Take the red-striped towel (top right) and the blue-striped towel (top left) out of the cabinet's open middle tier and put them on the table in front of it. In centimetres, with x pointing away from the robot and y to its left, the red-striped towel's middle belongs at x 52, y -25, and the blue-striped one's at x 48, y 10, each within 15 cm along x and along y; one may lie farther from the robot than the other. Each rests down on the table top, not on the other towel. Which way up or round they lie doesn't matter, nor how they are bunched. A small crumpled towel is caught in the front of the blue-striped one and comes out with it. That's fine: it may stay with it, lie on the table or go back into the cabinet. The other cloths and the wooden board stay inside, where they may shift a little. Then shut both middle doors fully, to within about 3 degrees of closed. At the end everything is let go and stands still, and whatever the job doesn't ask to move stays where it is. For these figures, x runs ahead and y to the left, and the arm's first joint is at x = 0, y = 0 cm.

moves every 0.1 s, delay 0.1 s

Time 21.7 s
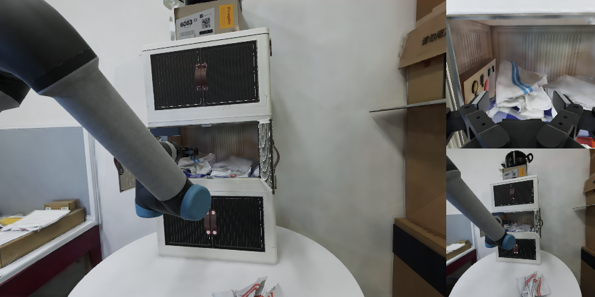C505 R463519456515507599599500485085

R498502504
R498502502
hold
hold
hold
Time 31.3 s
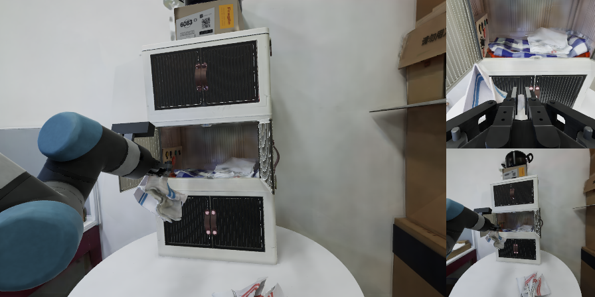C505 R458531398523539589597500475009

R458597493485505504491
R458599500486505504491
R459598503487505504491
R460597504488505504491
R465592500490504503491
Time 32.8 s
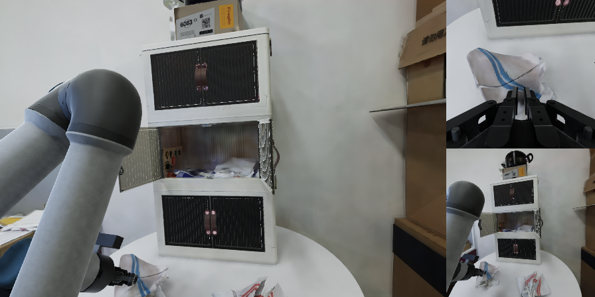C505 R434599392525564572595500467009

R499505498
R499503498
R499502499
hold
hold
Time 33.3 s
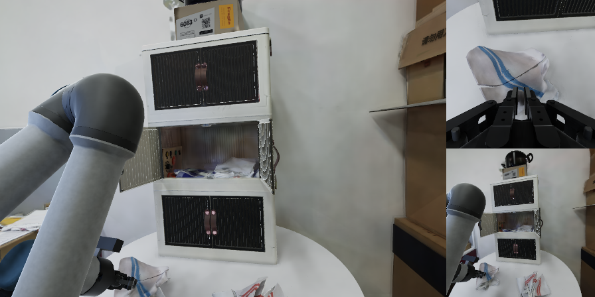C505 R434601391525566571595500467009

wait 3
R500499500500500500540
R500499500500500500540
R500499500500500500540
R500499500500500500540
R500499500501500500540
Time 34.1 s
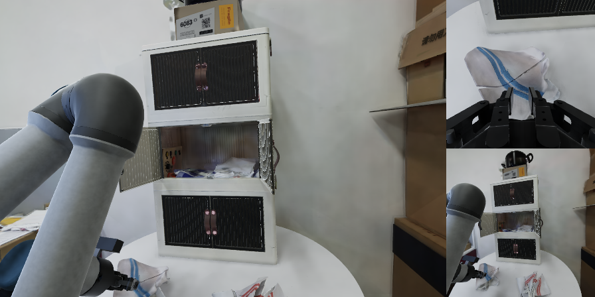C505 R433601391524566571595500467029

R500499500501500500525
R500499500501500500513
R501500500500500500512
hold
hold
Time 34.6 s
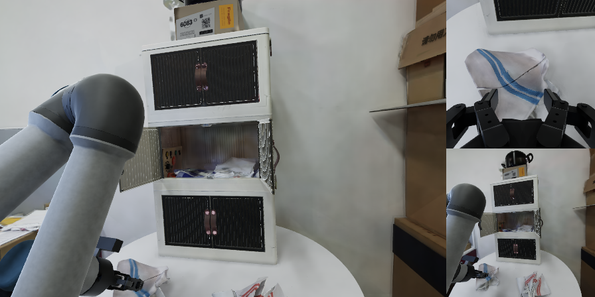C505 R433601391524565572595500468062

hold
hold
hold
hold
hold
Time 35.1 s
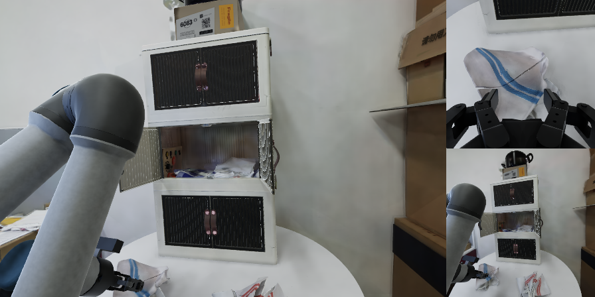C505 R434601391524566571595500467062

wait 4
R497480493
R495460487
R489441486502501499500
R484429487503502498500
R473424502508505496484
R463422516512508494484
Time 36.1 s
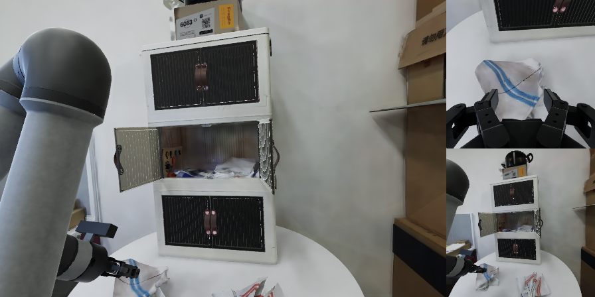C505 R431586388526564572594499466062

R453421531516510493470
R447421542519511492471
R443419549521512491472
R440419553522513491473
R440419555522513491468
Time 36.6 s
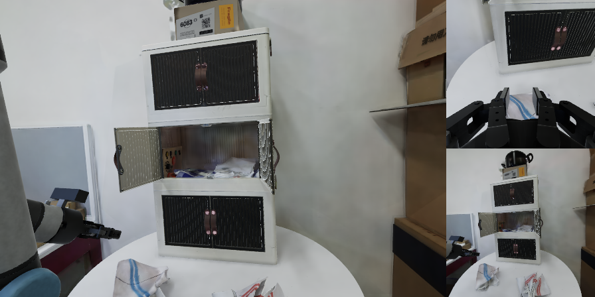C505 R418563400540548578590497456031

R441420556522513491469
R458432559518511492481
R475444562515509494483
R498464563510506496500
R517479564506503498500
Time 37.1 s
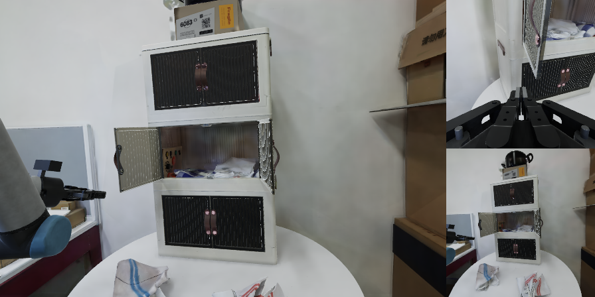C505 R407543416552530580584499446001

R535490548503501499500
R549497531
R557500510500498499499
R562502493
R565502486500496500499
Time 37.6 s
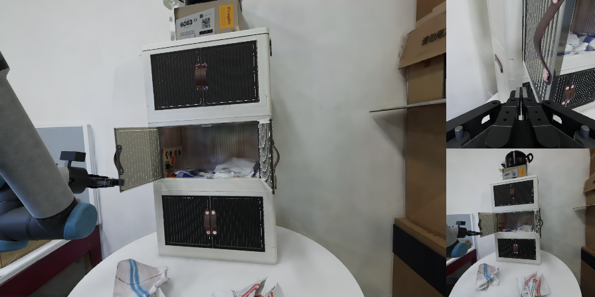C505 R417539428554526580583500444001

R567501483500495500499
R568501487500494500499
R569501492500494500499
R569501499500494500499
R569501505500494500499
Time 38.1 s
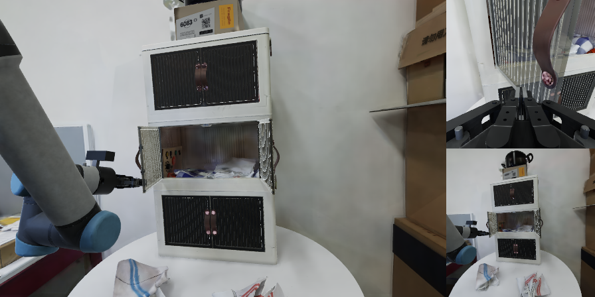C505 R439539425549526583586500449001

R568500513500494500499
R567500519500494500499
R562501526500495500499
R557502530500495500499
R549502534500495500499
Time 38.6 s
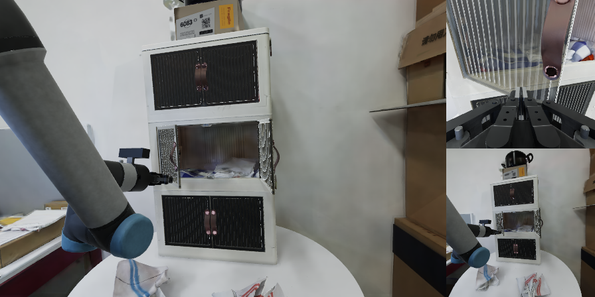C505 R459539430544525586589500454001

R544503536500496500499
R538503538499496500499
R534502539499496500499
R528501535499496501499
R524499532499496501499
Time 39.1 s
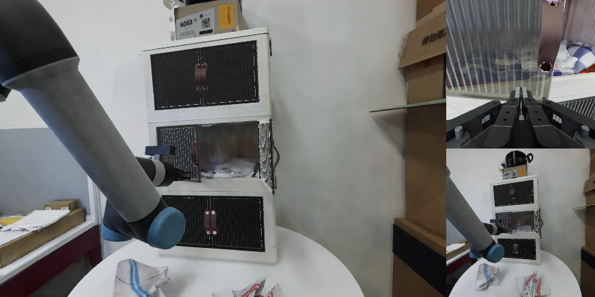C505 R470539439541525588591500458001

R517500526500497501499
R512501521
R507502514
R504503509
R502503505
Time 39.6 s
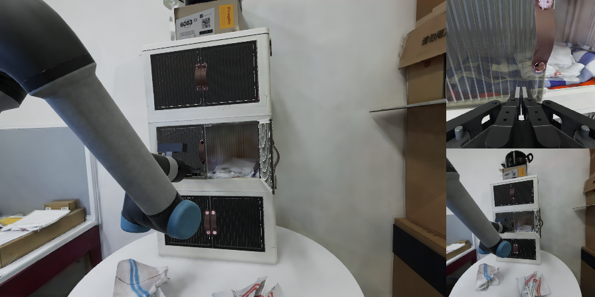C505 R475538447538525589592500460001

R501504503
R500503502
R499503501
hold
hold
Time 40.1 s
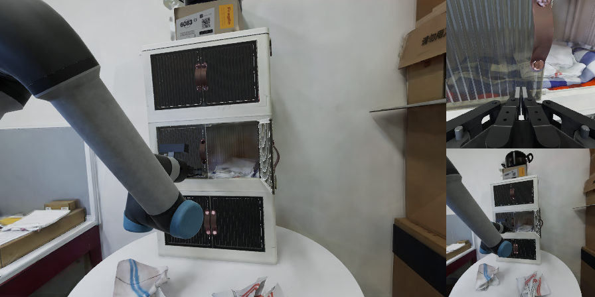C505 R476539448538526589592500460001

hold
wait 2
R503497475
R506495451
R513493429499499500499
R518492415499498499499
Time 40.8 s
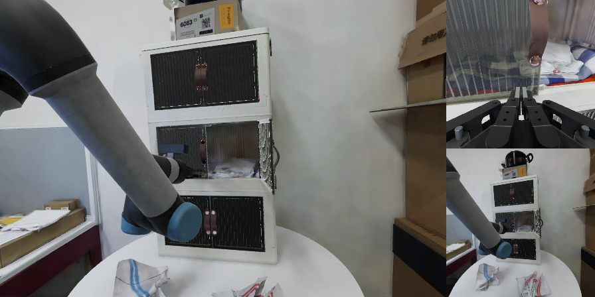C505 R476539443538526589592501461001

R530493410497495500499
R539495409496492500499
R553497413494488500499
R564500416492484501499
R563500429492484501499
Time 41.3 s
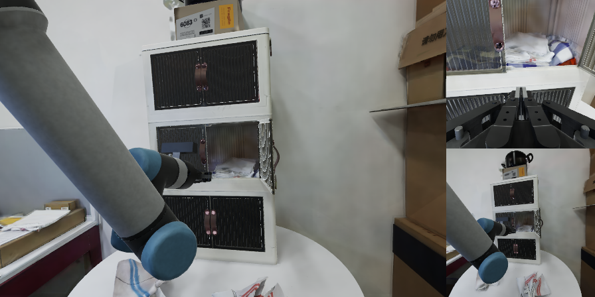C505 R485538418532530590594499467001

R559500439493485501499
R552499449494486501499
R548499455495488501499
R546499459495488501499
R545499460495489500499
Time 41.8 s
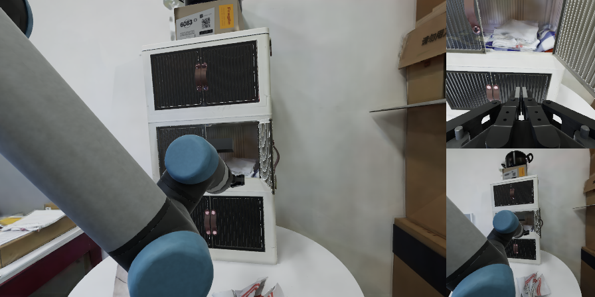C505 R502539400517538591598499483001

R545499461495489500499
R545499461495489500499
R545498462495489500499
R546498463495489500499
R546498464495489500499
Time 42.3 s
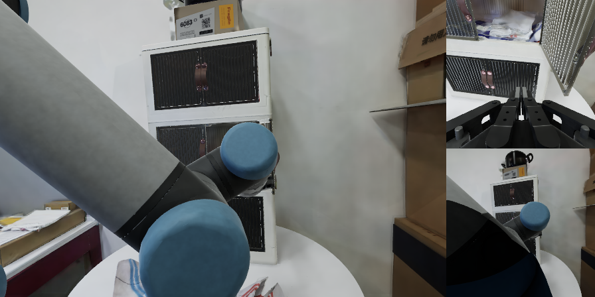C505 R516540388504544590600499496001

R546498465495489500499
R561499475495490500499
R577500484495491500499
R576500510496493500499
R570500533497496500499
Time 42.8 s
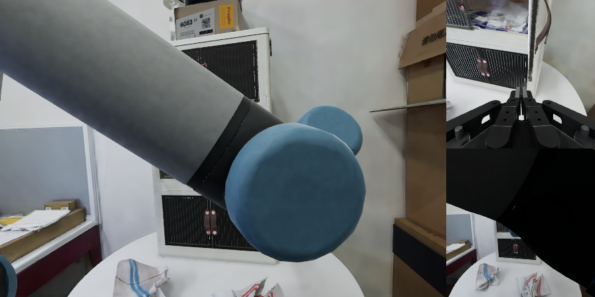C505 R533540380494549587600500506001

R545500552
R521500565
R491500556
R468499544500502500499
R450499529
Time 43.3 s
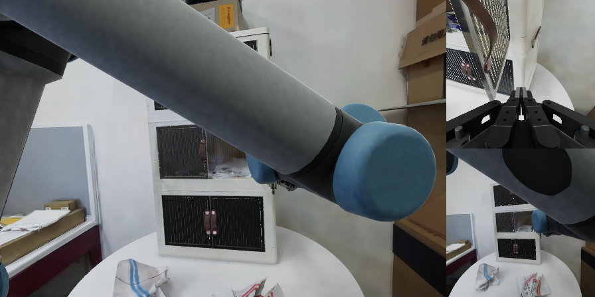C505 R543540394493550586600500508001

R439500517500504500499
R434499515501505500499
R432498517501506499499
R433498523503507499499
R435497529504507499499
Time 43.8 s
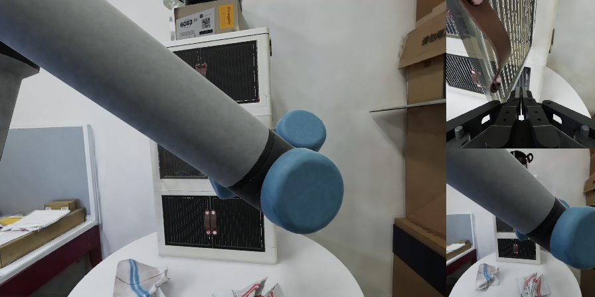C505 R525541401496550587600501504001

R438497535507507500499
R440497540509507500499
R444497545510507500499
R447498549511508500499
R454498551510507499499
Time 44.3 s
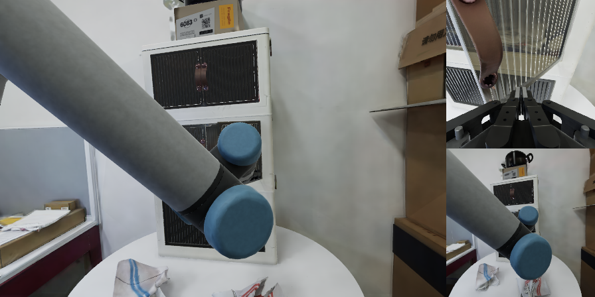C505 R507540412503544590600500497001

R461498551510507499499
R469499551509506499499
R475499550509506499499
R482498550509506499499
R486498550509505499499
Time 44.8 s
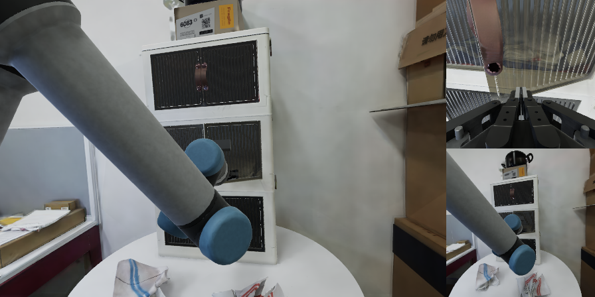C505 R496540428509535593599500490001

R490496544508505499499
R493495539508505499499
R497495531506504499499
R500496525504502500499
R501497517
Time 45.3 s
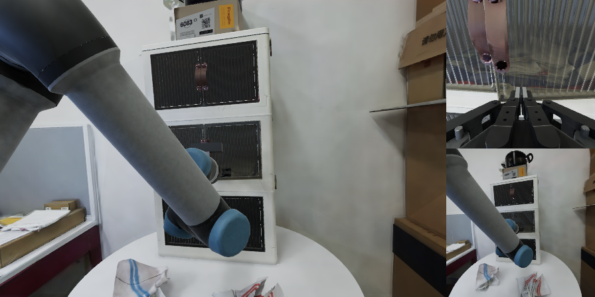C505 R493539440514527595599500485001

R502498510
R502499506
R502499503
R501499501
R501499501
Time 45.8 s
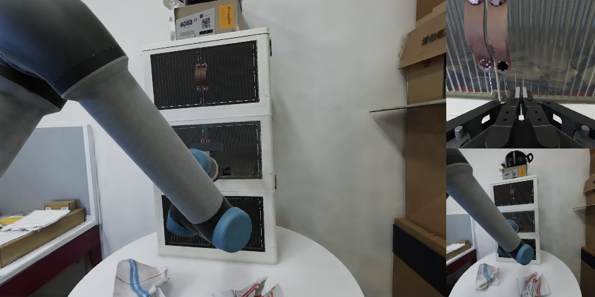C505 R493539444515526595599500485001

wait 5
R497496484
R493492468
R490486451499502500523
R487482439498503500523
R485478430497504500540
R484476425497505500540
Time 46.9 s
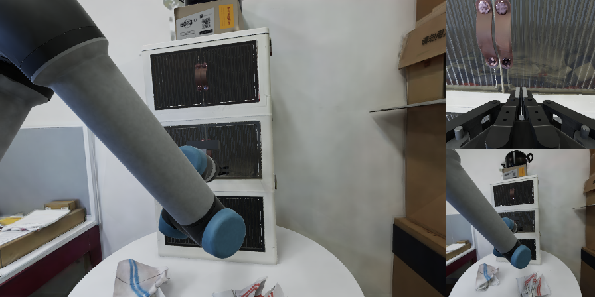C505 R491535432516527595599501483016

R483475421496505500540
R483474419496506500540
R486480438497505500540
R490487457498503500540
R494493475499502500529
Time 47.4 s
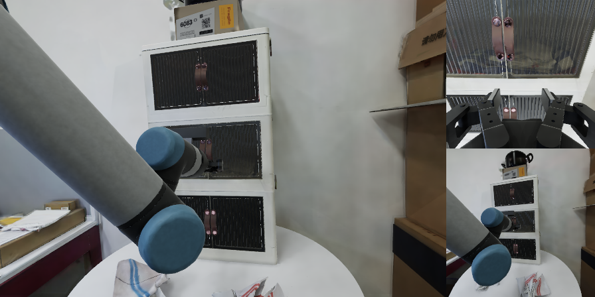C505 R487529413520530593598500478061

R497496487500501500519
R498498493500500500506
R499498496
R499499498
hold
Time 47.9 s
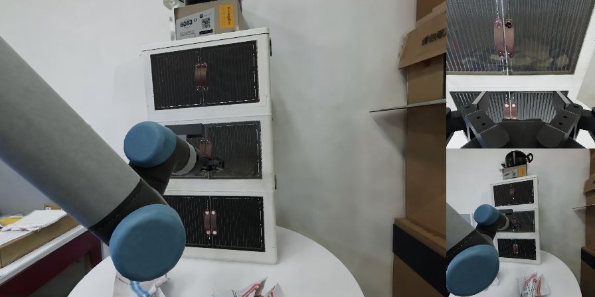C505 R485528408521531593597500477085

hold
hold
hold
hold
hold
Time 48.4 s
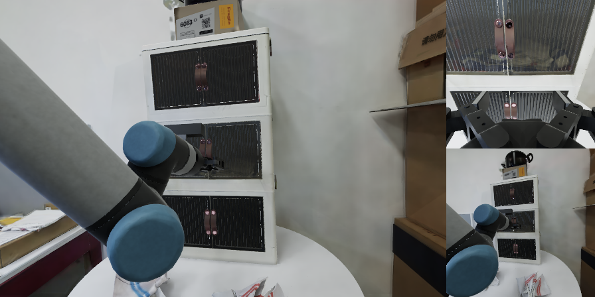C505 R485528408521531593597500478085

hold
hold
hold
hold
hold
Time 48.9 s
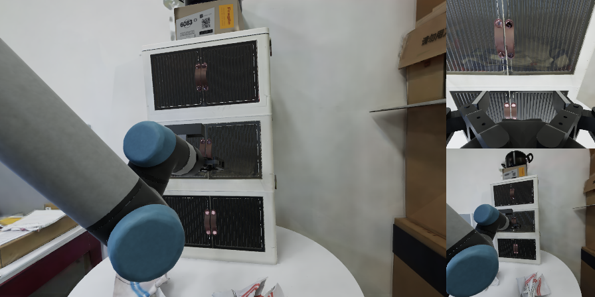C505 R485528408521531593597500478085

hold
hold
hold
hold
hold
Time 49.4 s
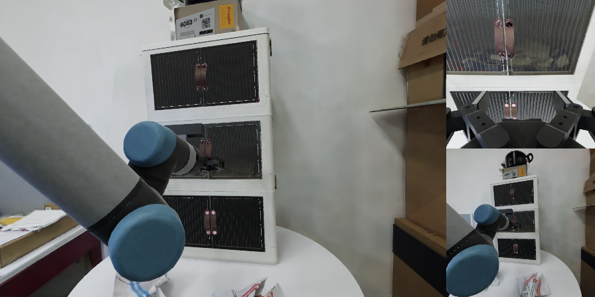C505 R485528408521531593597500478085

done
